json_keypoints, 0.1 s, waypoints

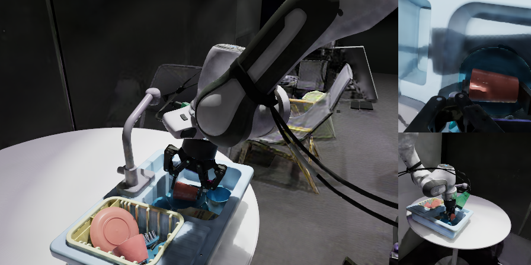R 644 -31 70, 26 3 -96, -94 -19 -27, 57. Camera 344 479 497, 42 -80 -43, -89 -46 0
{"arm": {"points": [612.1, -34.4, 185.5, 680.0, -23.5, 80.0, 607.7, -38.4, 59.7]}}

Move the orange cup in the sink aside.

{"arm": {"points": [616.4, -35.9, 186.4, 667.4, -27.2, 76.5, 632.7, -34.9, 66.1]}}
